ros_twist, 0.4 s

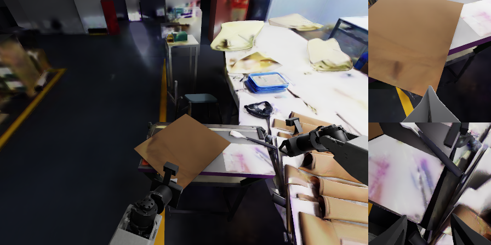R 631 -360 144, 49 18 -85, 34 -94 0, 49. L 487 95 122, 75 -34 -56, -42 -91 -1, 0. Base. Camera 157 61 742, 72 0 -69, 0 -100 0

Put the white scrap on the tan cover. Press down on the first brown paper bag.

right_twist: {linear: {x: 0.000, y: 0.000, z: 0.000}, angular: {x: 0.00, y: 0.00, z: 0.00}}
right_gripper: {position: 0.049}
left_twist: {linear: {x: 0.000, y: 0.000, z: 0.000}, angular: {x: 0.00, y: 0.00, z: 0.00}}
left_gripper: {position: 0.000}
cmd_vel: {linear: {x: 0.048, y: 0.010}, angular: {z: 0.000}}
